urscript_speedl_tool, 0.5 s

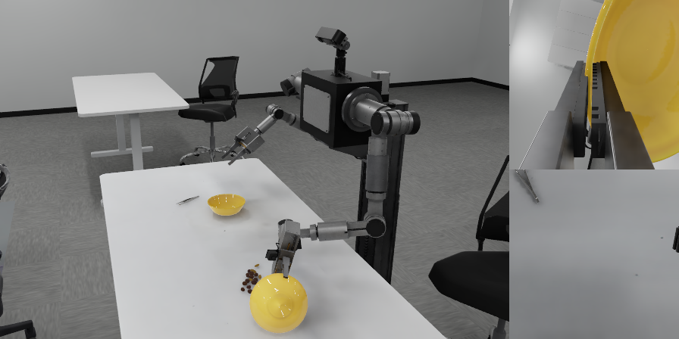R -122 742 2165, -74 61 -28, -34 1 94, 92. L 80 722 1160, -6 0 -100, -24 97 1, 3. Camera 869, 0 34 94, 100 0 0

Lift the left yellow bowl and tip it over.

speedl(in_tool([0.000, 0.000, 0.000, 0.00, 0.00, 0.00]), a=5) # right
rq_move(0) # right
speedl(in_tool([0.040, -0.091, -0.043, 0.00, 0.00, 0.00]), a=5) # left
rq_move(255) # left
